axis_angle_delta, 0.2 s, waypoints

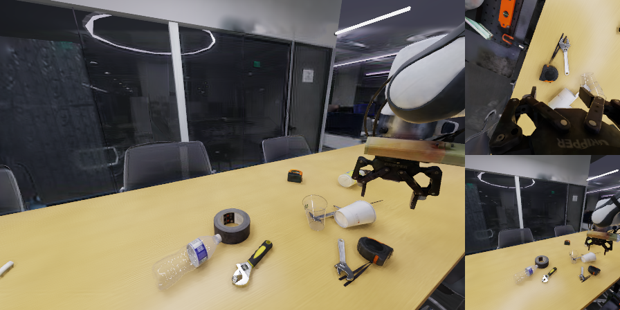R 356 -105 194, 0 -5 -100, 89 45 -2, 84. Camera 159 391 441, 88 -37 -30, -39 -92 -2

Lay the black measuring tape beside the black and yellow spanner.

position: 0.8 -2.9 -8.1; rotation: 0.16 -0.04 -0.99 18.1
